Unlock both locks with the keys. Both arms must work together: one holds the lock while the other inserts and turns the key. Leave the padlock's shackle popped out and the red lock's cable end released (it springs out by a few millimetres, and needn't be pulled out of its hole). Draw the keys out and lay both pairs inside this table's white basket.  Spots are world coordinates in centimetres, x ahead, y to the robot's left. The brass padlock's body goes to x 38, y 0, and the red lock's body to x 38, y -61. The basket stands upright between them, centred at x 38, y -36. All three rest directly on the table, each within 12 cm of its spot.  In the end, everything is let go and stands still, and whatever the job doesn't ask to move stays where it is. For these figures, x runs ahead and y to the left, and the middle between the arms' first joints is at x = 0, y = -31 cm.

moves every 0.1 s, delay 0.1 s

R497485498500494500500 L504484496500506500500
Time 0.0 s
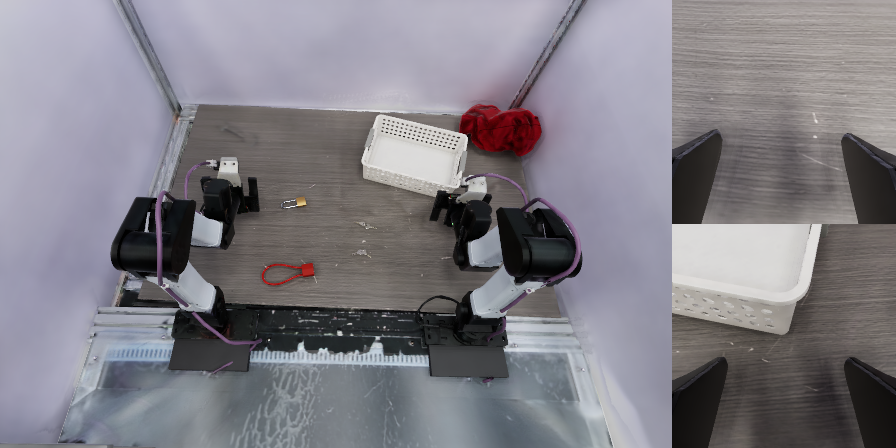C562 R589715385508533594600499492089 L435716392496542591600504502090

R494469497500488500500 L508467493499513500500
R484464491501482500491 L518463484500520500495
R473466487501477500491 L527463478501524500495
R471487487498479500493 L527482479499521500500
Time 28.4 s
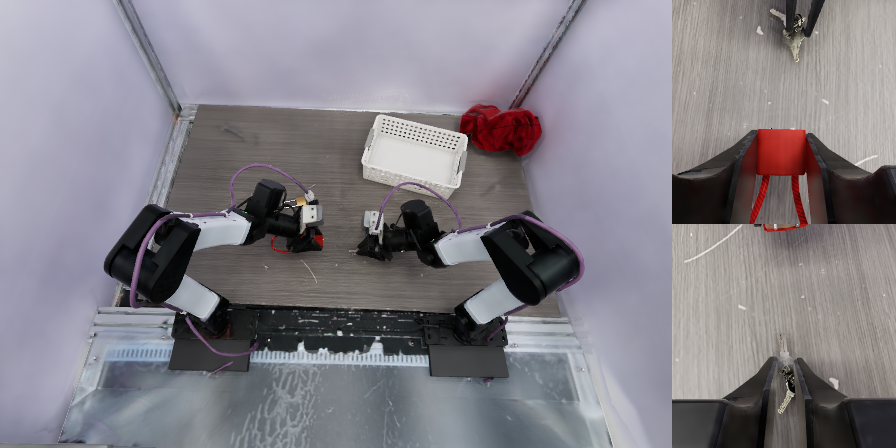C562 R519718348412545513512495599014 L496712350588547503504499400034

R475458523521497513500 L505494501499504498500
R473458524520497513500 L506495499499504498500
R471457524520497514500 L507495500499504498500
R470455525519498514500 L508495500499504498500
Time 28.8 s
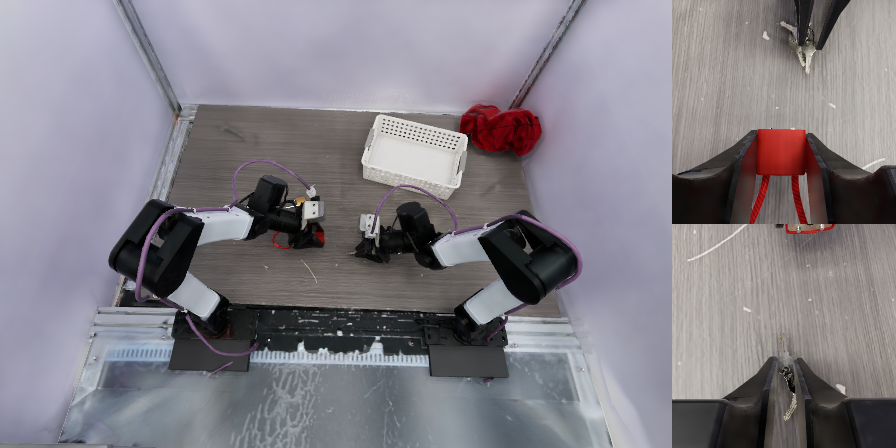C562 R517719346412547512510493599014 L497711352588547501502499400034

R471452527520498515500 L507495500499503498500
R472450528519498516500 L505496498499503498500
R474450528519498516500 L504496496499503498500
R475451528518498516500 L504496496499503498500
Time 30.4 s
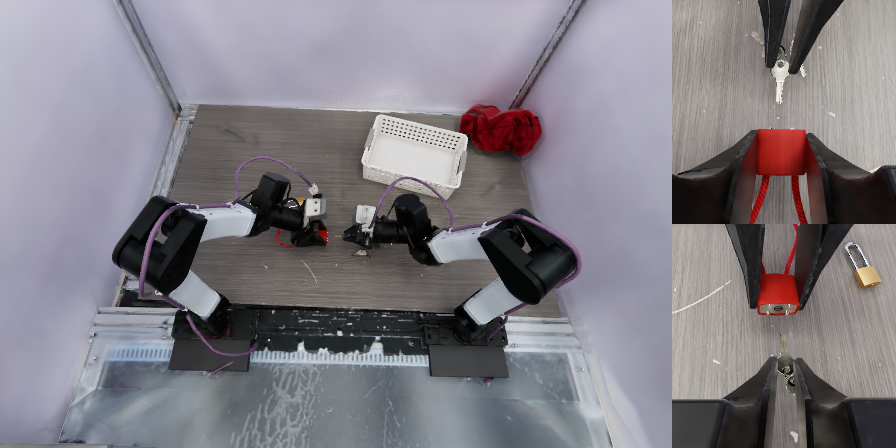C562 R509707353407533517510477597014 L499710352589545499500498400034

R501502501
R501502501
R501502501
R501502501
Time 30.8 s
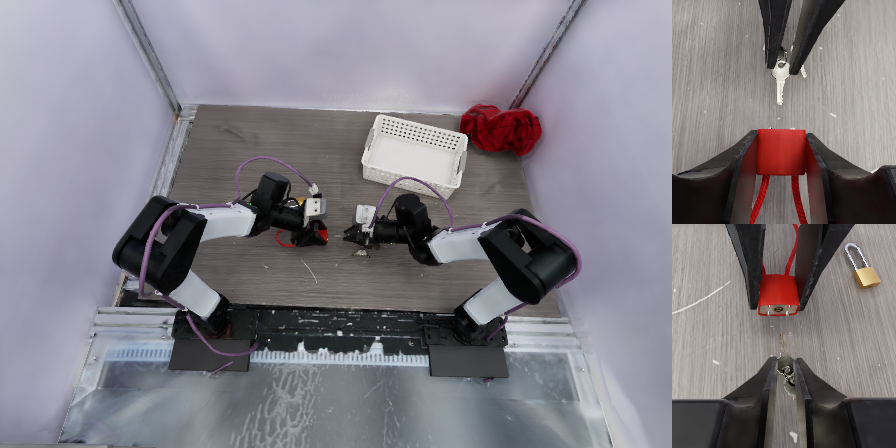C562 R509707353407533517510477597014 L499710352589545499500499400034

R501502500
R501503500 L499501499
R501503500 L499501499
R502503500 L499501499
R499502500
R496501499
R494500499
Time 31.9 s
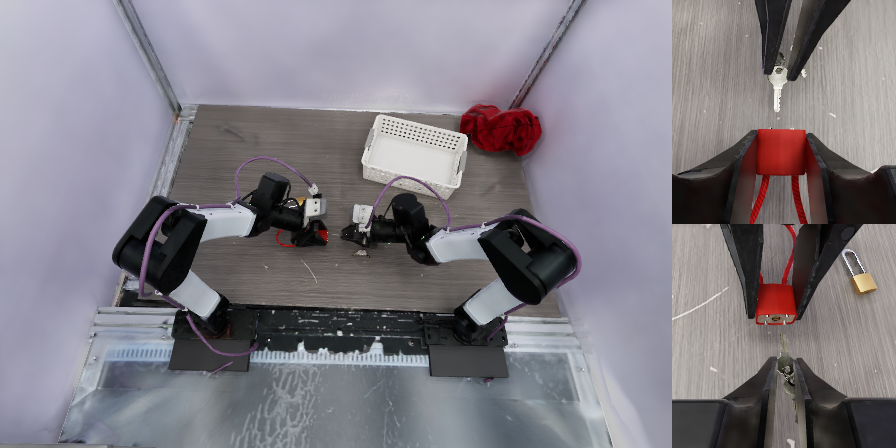C562 R507706353407533518510476596014 L499710352589545499500498400034

R497504499
R498505499
R498506498
R499506498
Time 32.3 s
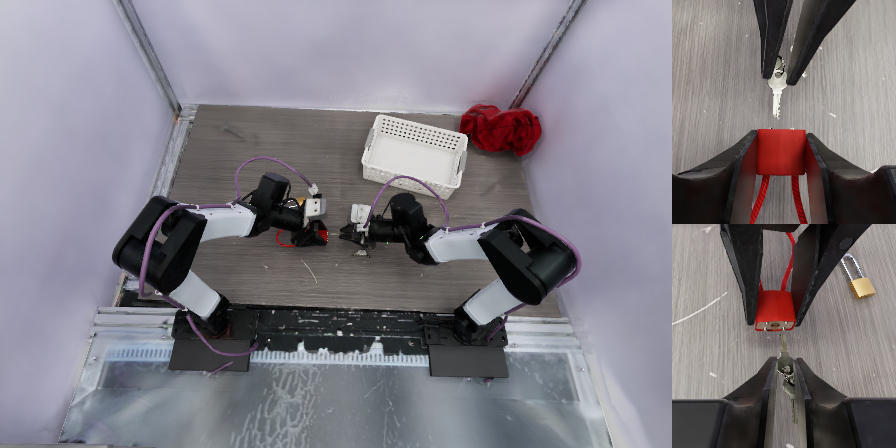C562 R506705353407532518510475596014 L499710352589545499500498400034

R499506497
R499505497
R499504498
R499502499
hold
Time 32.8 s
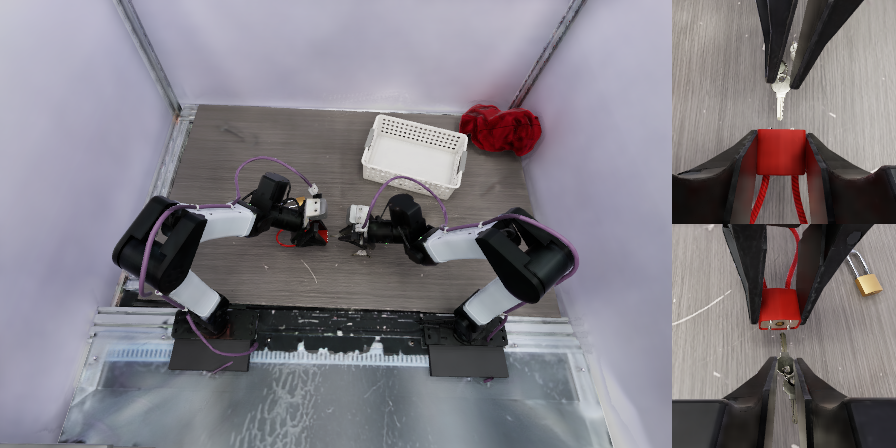C562 R506707353407533518510477597014 L499710352589545499500498400034

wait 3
R498499500
R497499500
R495499499
R495498499
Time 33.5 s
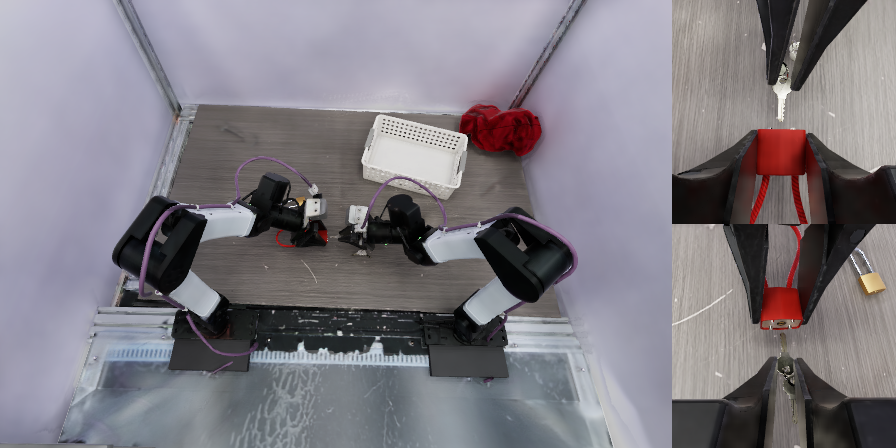C562 R506707353408534517510478597014 L499710352589545499500498400034

R494498500
R494498501
R494498502
R495498502
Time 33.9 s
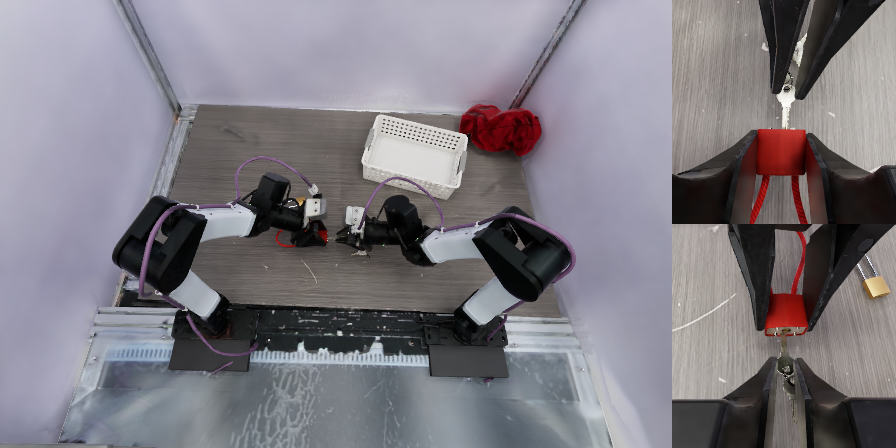C562 R504707352408534517509478597014 L499710352589545499500498400034

R496497503
R497496503
R497496503
R498495503
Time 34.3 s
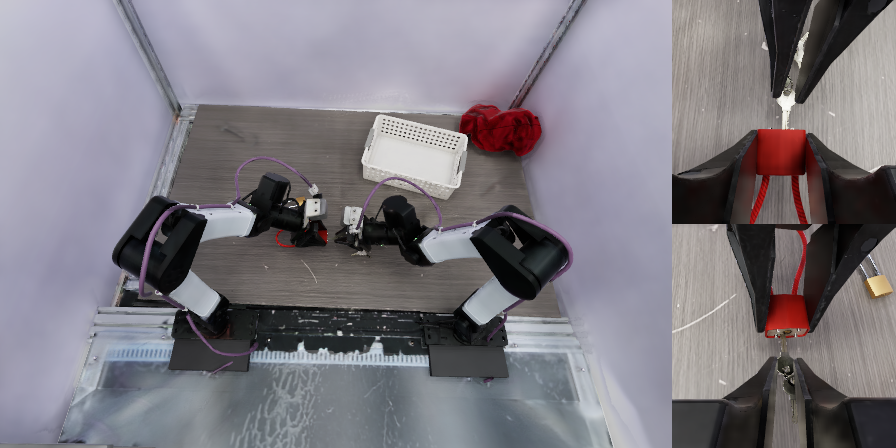C562 R503708352408535517510479597014 L499710352589545499500498400034

R498495502
R498495502
R498495502
R498496502
R498496502
R498496502
R498496501
R498496501
R498496501
R498496501
R498496501
R498496501
R498497501
R499497501
R499497501
R499497501
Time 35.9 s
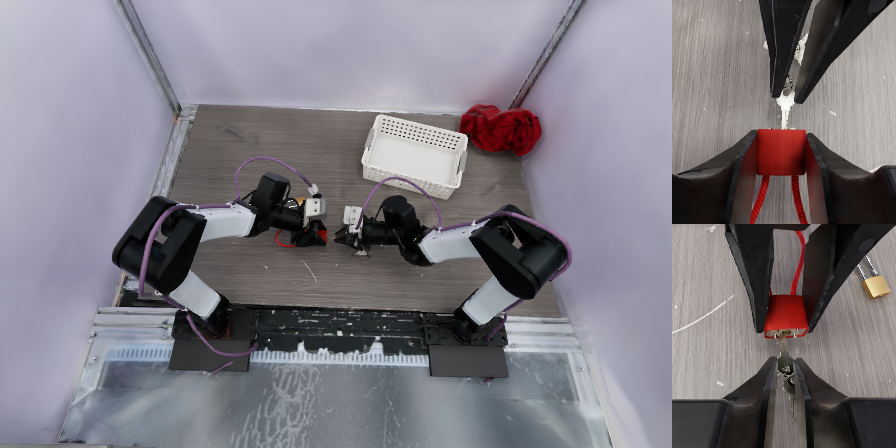C562 R503708352408535518510478597014 L499710352589546500500498400034

R499497501
R499497501
R499497501
R499497501
R499497501
R504498501
R508498501
R509498501
R511499499
R513500498
R516505495
R516506494 L499502499
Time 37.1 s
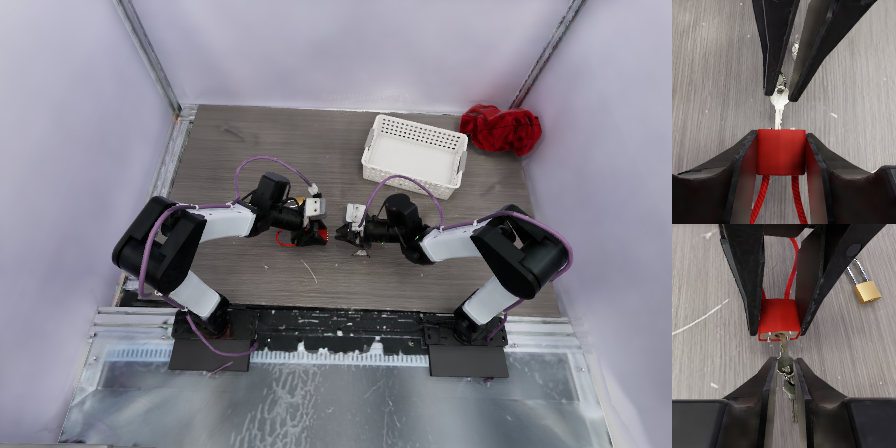C562 R504706354407532518511477597014 L499710353589545500500499400034

R512507493 L499503498
R510514491497500496500 L498503499
R510523489494500493500 L498503499
R509526488492500492500 L498503500
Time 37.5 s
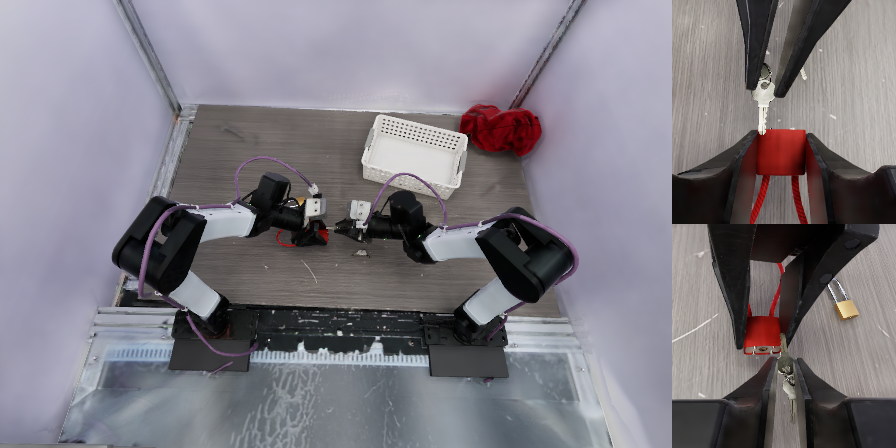C562 R503700355405525519512471595014 L500710352590545499499499400034

R510529488491501491500 L498502500
R511529488491501491500 L498502501
R511529489491501491500 L499501501
R512530490491501491500
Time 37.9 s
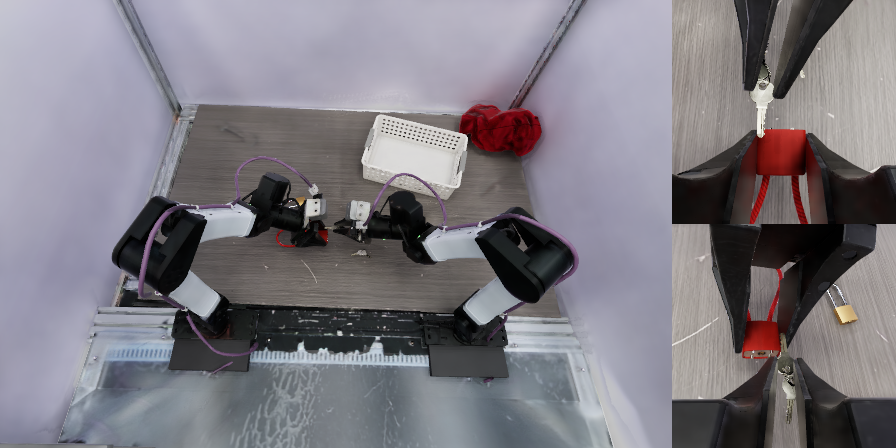C562 R503700355405524519511470595014 L499710352589545499499498400034

R513530490491501491500
R513530490491501491500
R513530490491501491500
R512530490491501491500
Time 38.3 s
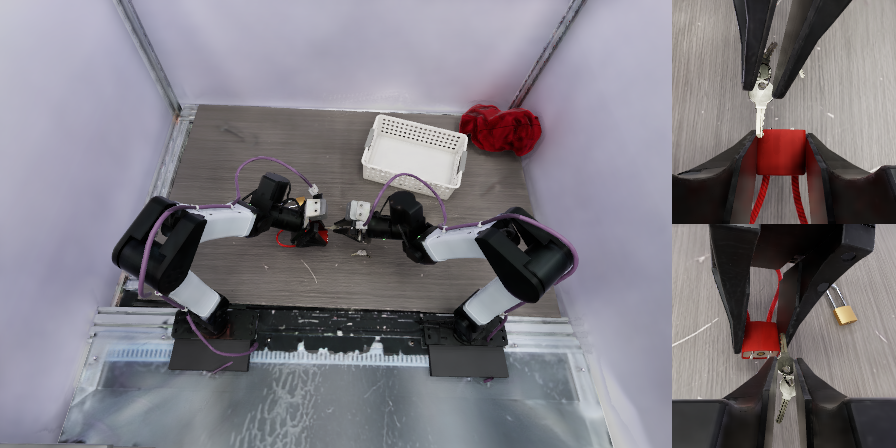C562 R503700355405524519511470595014 L499710352589545499499498400034

R511527491492501491500
R508519494494501493500
R506511497497501496500
R503504499
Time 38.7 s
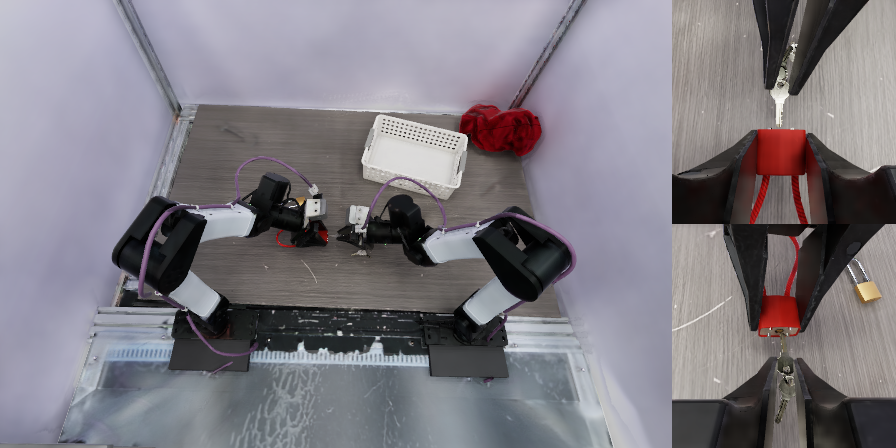C562 R505707352407532517510477597014 L499710352589545499499498400034

hold
R499498501
R499496502
R499496502
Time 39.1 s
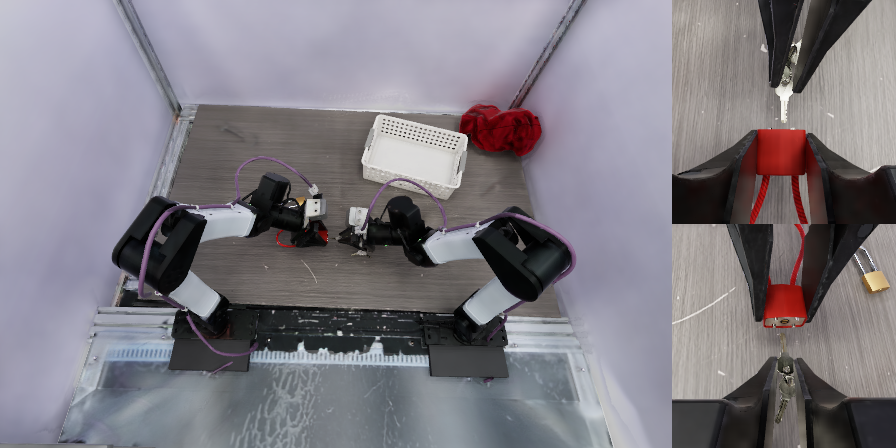C562 R506708352408534517510478597014 L499710352589545499499498400034

R499496502
R498496501
R498496501
R498496501
R499496501
R499496501
R498496501
R497495501
R496494502
R495493502
R493493502
R492493502
R490493502
R490494501
R492495502
R494497501
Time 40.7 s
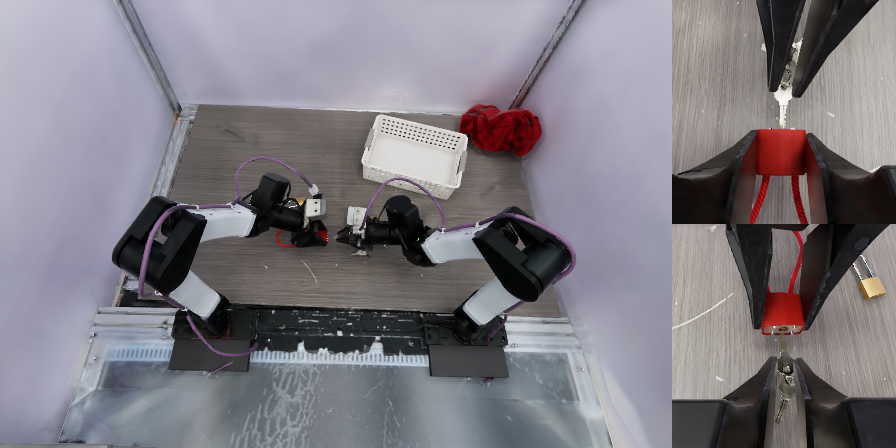C562 R504707352407533517510476597014 L499710352589545499500498400034

R495497502
R495497502
R495498501
R496498501
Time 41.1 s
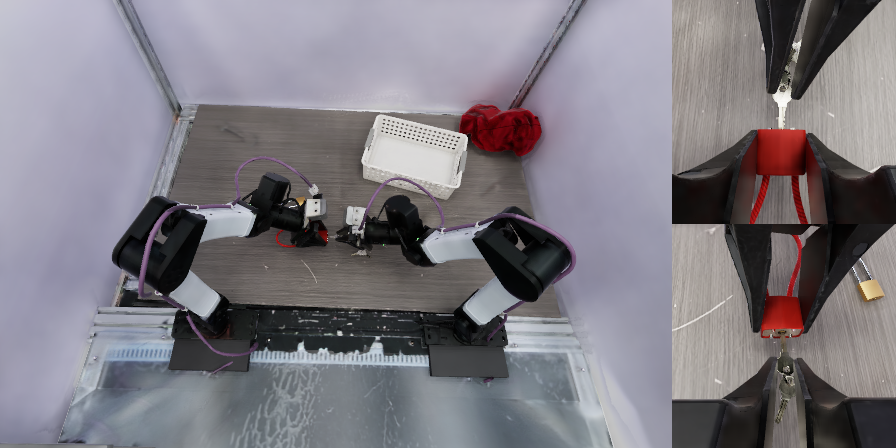C562 R504707352407533518510476597014 L499710352589545499500498400034

R497501500
R498501499
R499501499
hold
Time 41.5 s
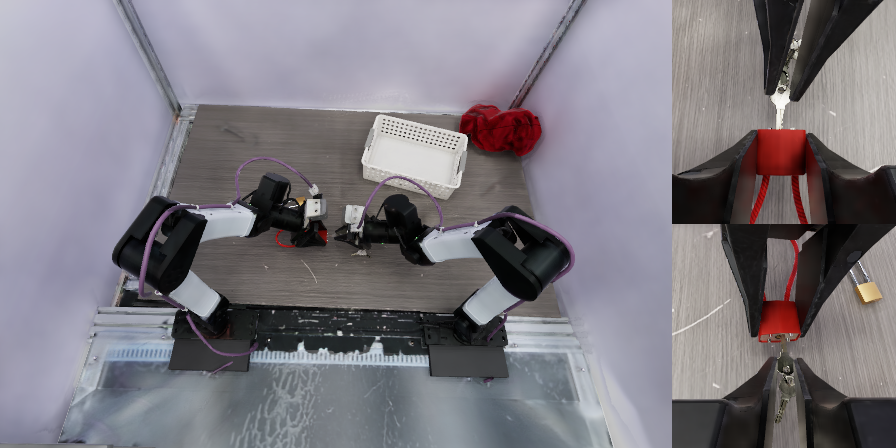C562 R503706353407533518510476597014 L499711352589546499500498400034

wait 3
R504501499
R508501499
R509501499
R512502499 L502499500
R514502498 L502499500
R517503498 L503500500
R516503497 L502500501
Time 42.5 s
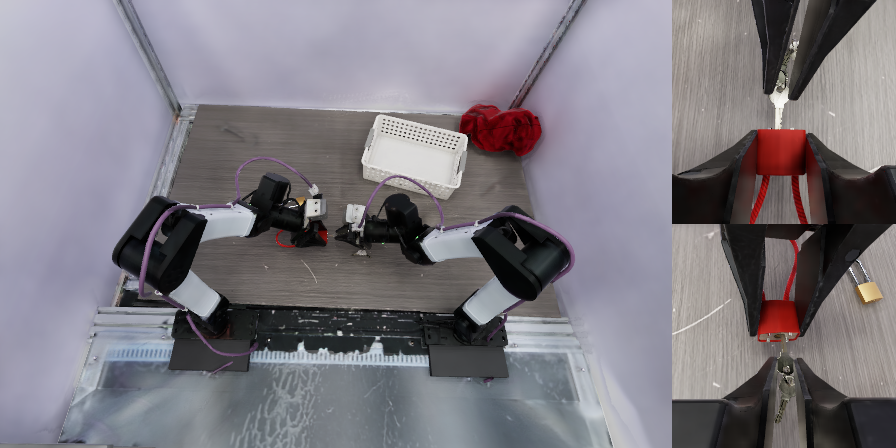C562 R504706353407533518510477597014 L499711352589546499500498400034

R514504495 L503501501
R511504495 L504502500
R511505495 L505503500
R511505496 L506503500
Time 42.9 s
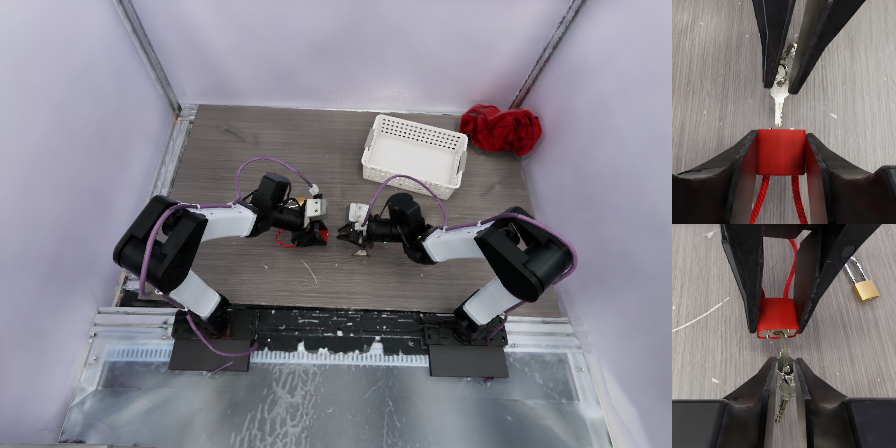C562 R505706353407532517510477597014 L500710352589545499500499400034

R511505496 L505502500
R509504497 L503501501
R505503498 L502501501
R502502498
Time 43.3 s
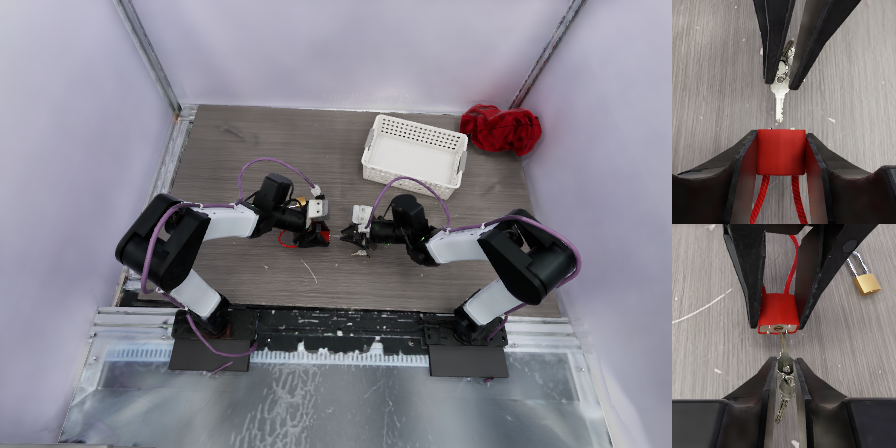C562 R507706353407532517510477597014 L501711352589545498499498400034

R501502499
hold
hold
L499502502
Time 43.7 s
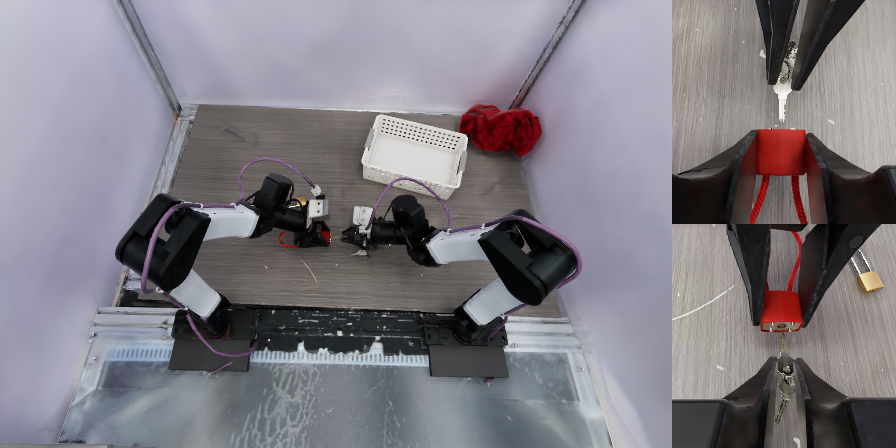C562 R508707352407533517509477597014 L501711352590544498499498400034

L499502502
L499501502
L499501502
hold
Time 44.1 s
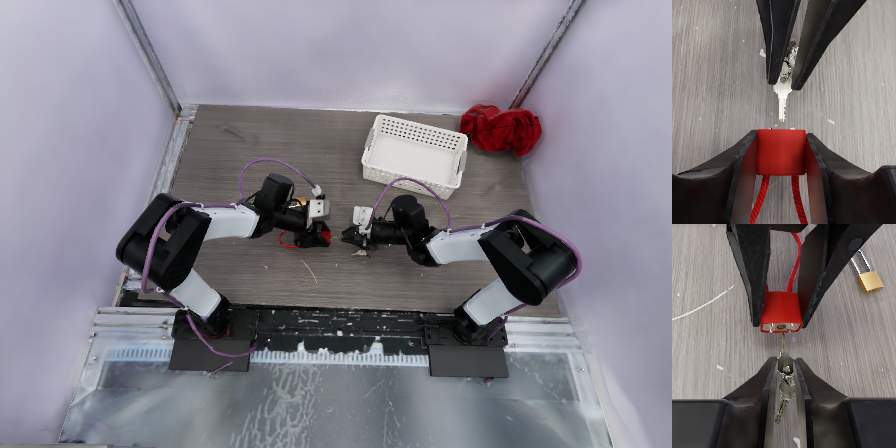C562 R508707352407533517509477597014 L501711352589545498499498400034

hold
hold
hold
L501499500
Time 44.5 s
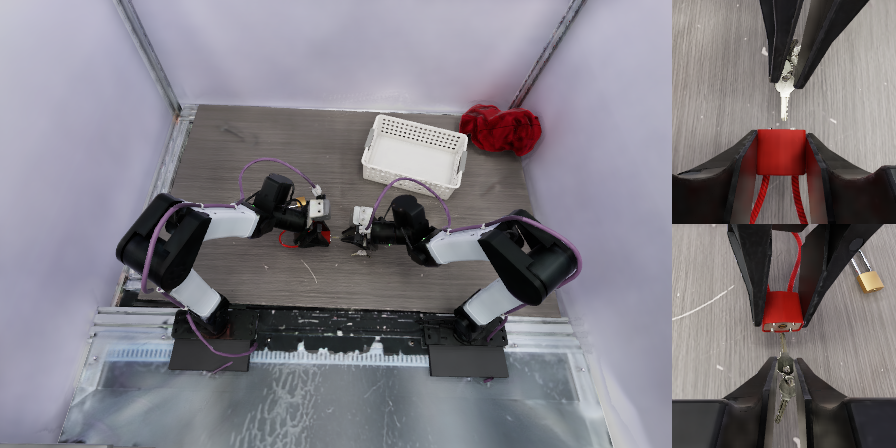C562 R508707352407533517509477597014 L501711352589545499500498400034

L503498499
L504497498
L505496498
L505496500
L506495502
L506495503
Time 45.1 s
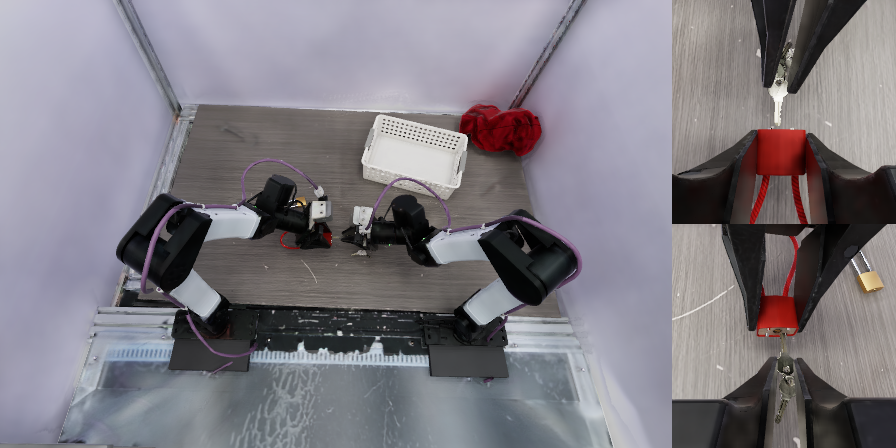C562 R508707352407533517509477597014 L502711351589546498499497400034

L507495503
L506495504
L504496504
L503496504
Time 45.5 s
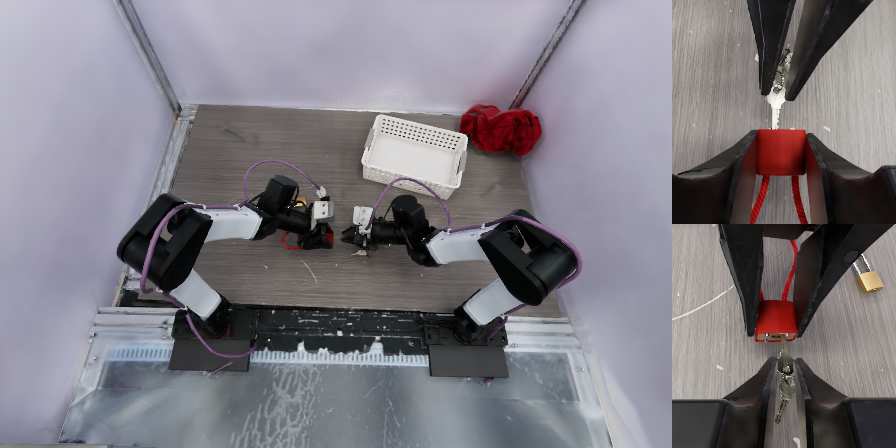C562 R508707352407533517509477597014 L503711351589546498499497400034

L503496504
L502496504
L502496504
L502496503
L502496503
L502496503
L502496503
L502497502
L501497501
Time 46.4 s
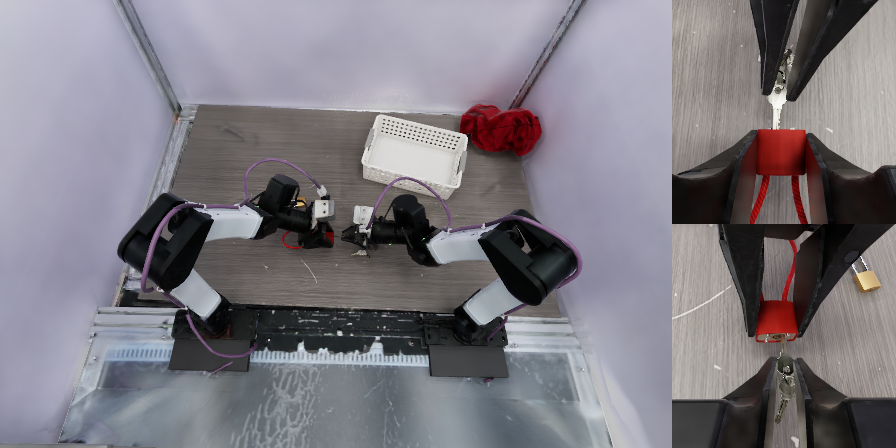C562 R508707353407533518510476597014 L504711351589546499500497400034

L501498501
L501498500
L501498500
L501498500
L501498500
L501498501
L501498500
L501498500
L501498501
L501498500
L496499500
L492500500
L491500500
L490501498
L487502497
L485503495
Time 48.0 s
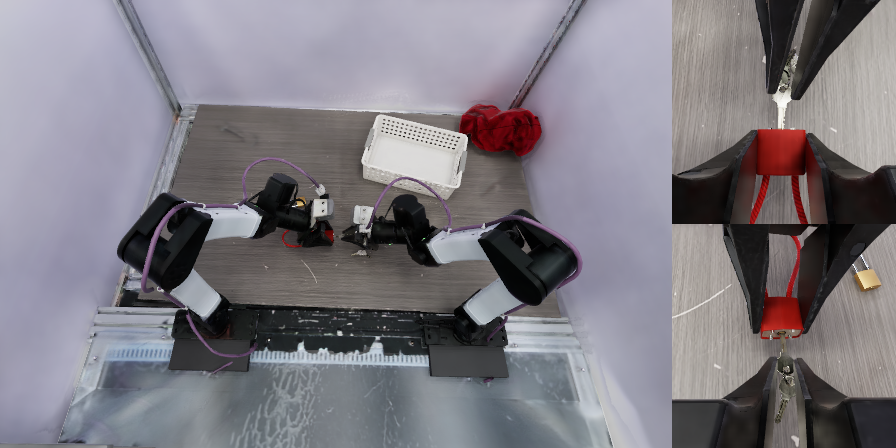C562 R508707353407533518510477597014 L503710353589545500500499400034

L486505493
L490506491498501502500
L494508488496501503500
L496509488495501503500
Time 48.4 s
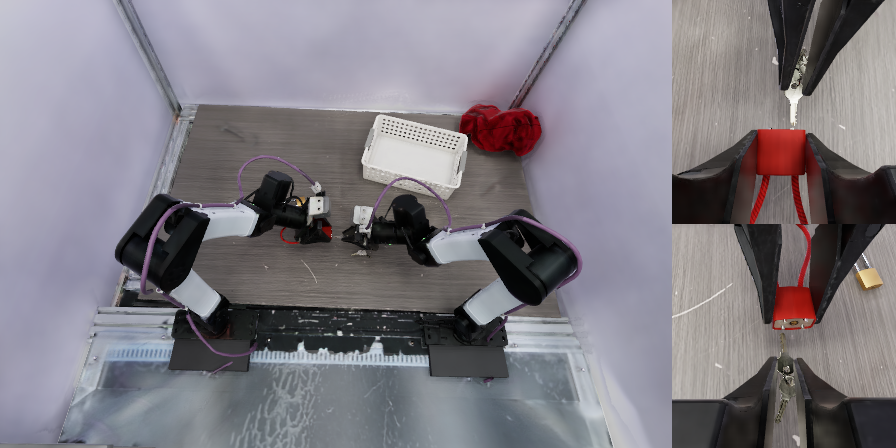C562 R508707352407533518510477597014 L502709354590543501500502400034

L498508489495501503500
L497508490495500503500
L496508490495500503500
L495510490495500503500
L494510491495499503500
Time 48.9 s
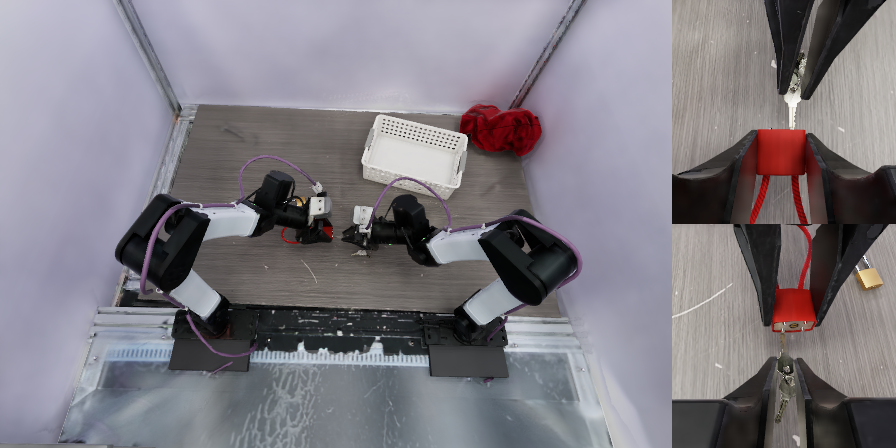C562 R508707352407533517510477597014 L503708354590543500499503400034

L494510491495499503500
L494510491495499503500
L494510491495500503500
L494510491495500503500
L494510491495500503500
L495509492496500503500
L496506494497500502500
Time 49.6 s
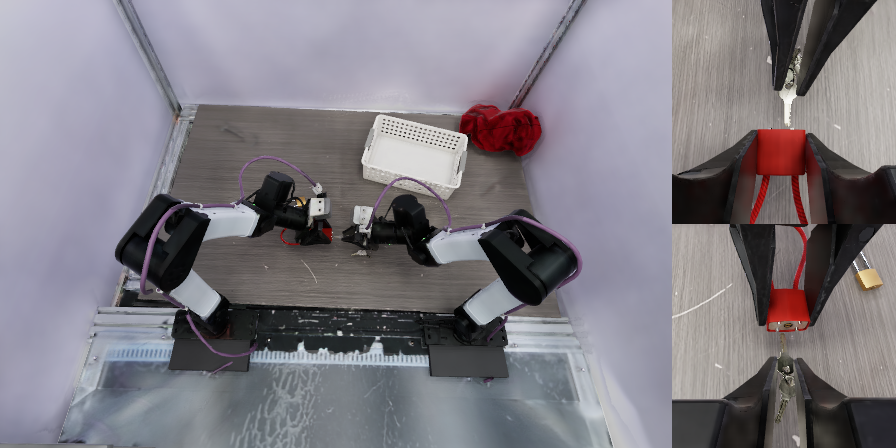C562 R508707352407533518510477597014 L502709353590544500499501400034

L498502498
hold
hold
hold
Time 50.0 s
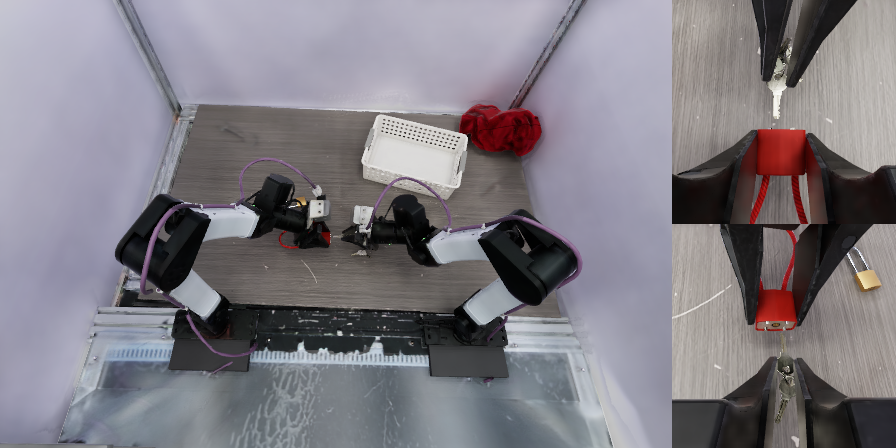C562 R508707353407533518510477597014 L501711351589546498499497400034

L500499502
L500499502
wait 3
L502498502
L504497502
L505497503
L506496505
L507496505
L509496505
L510496506
L510496507
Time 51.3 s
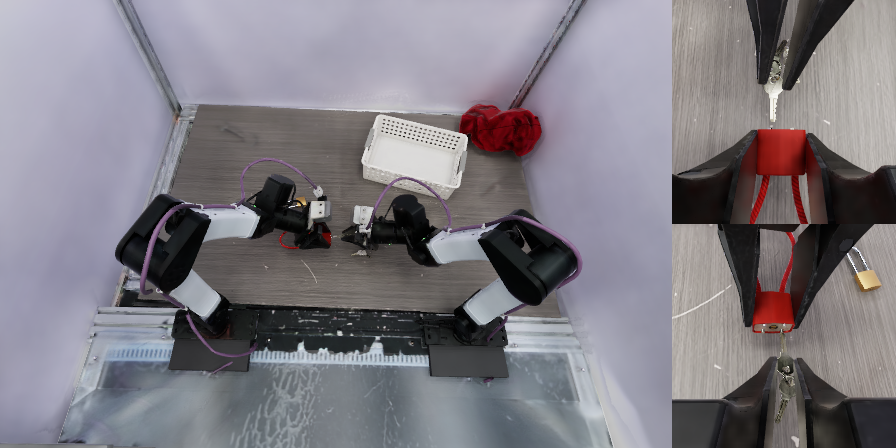C562 R508707353407533518510477597014 L502711351589546497498497400034

L508497509
L507497510
L506498510
L505498509
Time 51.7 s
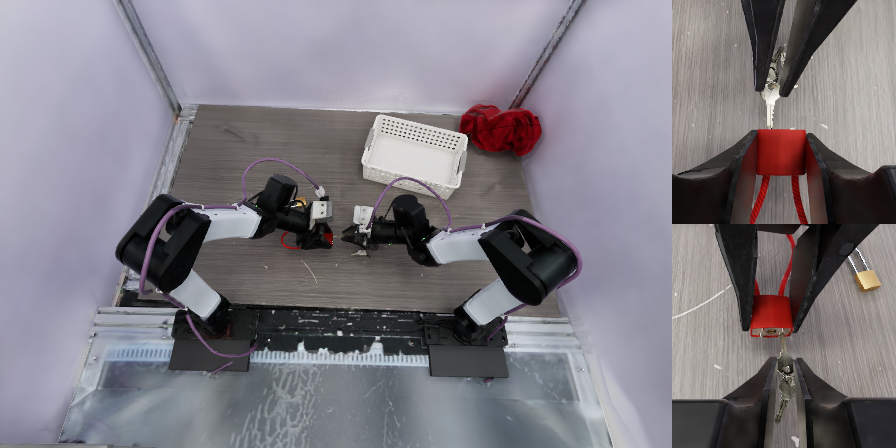C562 R508707353407533518510477597014 L503710350589546497498497400034

L505498509
L505498509
L505498508
L503499505
L502499502
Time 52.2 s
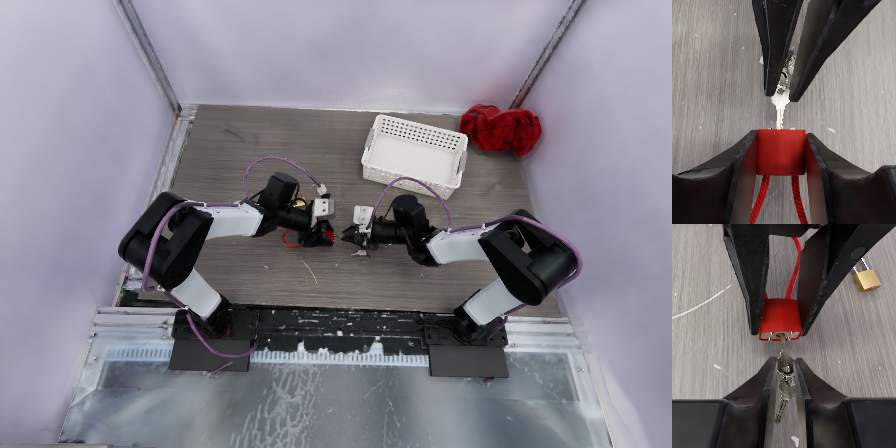C562 R508707353407533518510477597014 L504710352589546498499497400034

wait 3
R498500500
R495500500
R493500500
R491500500
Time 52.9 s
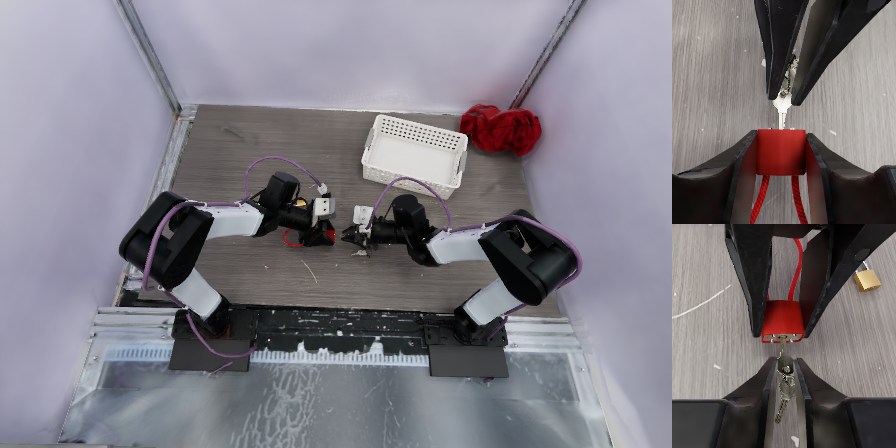C562 R508707353407533518510476597014 L504710352589545498499498400034

R490500500
R489500500
R490499500
R492499500
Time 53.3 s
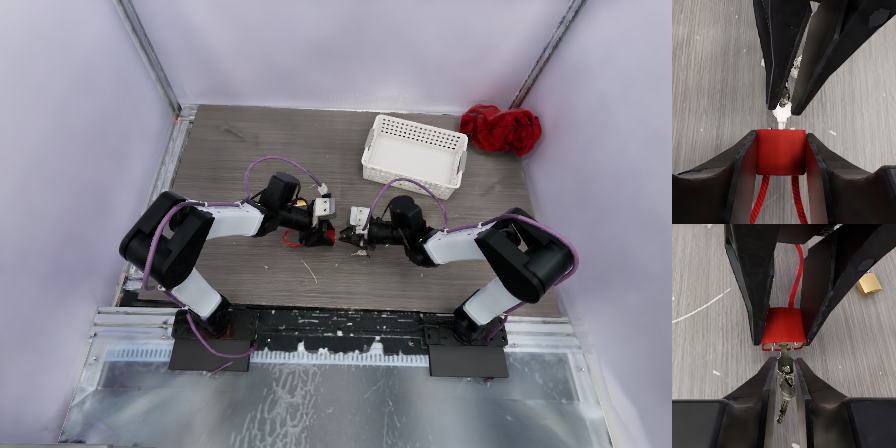C562 R506707353407533518510475596014 L504710352589546498499498400034

R495499500498500500514
R496499500498500500506
R496499500
R497499502
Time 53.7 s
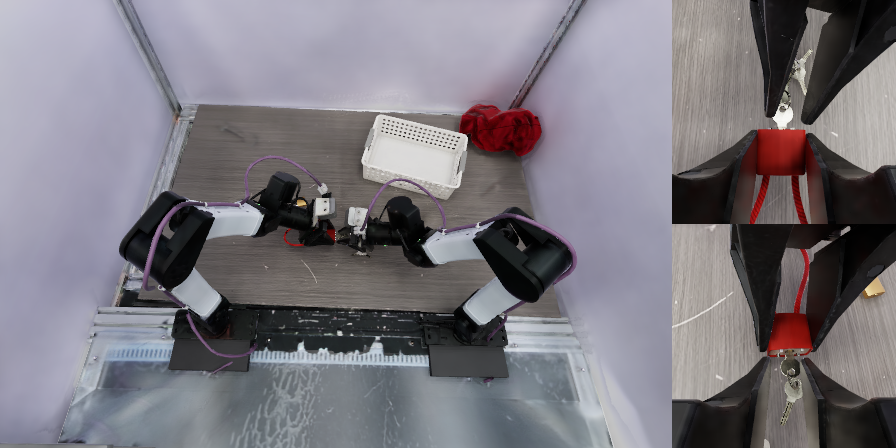C562 R505707352407533518510476597023 L504710353589545499499498400034

R498500502
L499501498
hold
R501502500494497503500 L499501499498500504500
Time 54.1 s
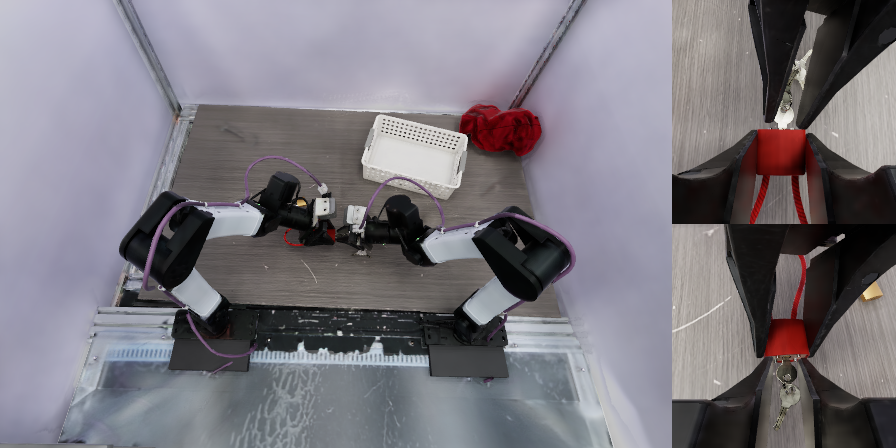C562 R504707353407533518511477597021 L505710353589545499499499400034

R501502501490495507500 L500500499497500508500
R501502503486493511500 L500500499496500512500
R502500504484492513500 L501498500496500514500
R502499502483491514500 L501498498496501514500
